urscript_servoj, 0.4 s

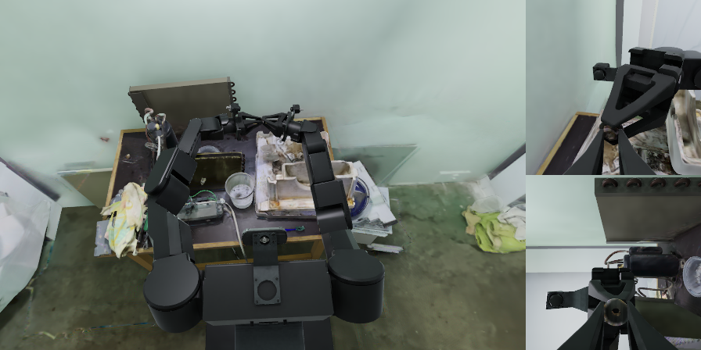R joints -44 4 11 -66 -101 -19 58, 620 -24 266, 41 91 0, 0 0 -100, 19. L joints 67 -14 -58 34 48 -63 5, 619 -2 265, 20 -98 -8, -98 -20 0, 12. Camera -119 -3 1198, 48 0 -88, -4 -100 -2
servoj([-0.7679, 0.0704, 0.1880, -1.1434, -1.7602, -0.3245, 1.0069]) # right
rq_move(207) # right
servoj([1.1712, -0.2476, -1.0072, 0.5997, 0.8302, -1.0997, 0.0950]) # left
rq_move(224) # left

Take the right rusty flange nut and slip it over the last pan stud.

servoj([-0.7679, 0.0704, 0.1880, -1.1445, -1.7601, -0.3254, 1.0068]) # right
rq_move(255) # right
rq_move(193) # left
